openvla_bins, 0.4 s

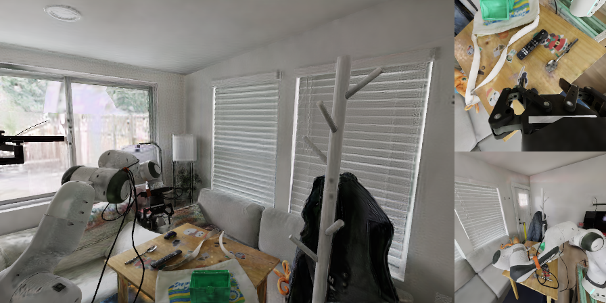R -332 374 1177, 25 91 -34, -96 19 -19, 88. Camera 622, 3 -99 -13

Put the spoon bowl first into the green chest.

114 130 98 161 173 140 199
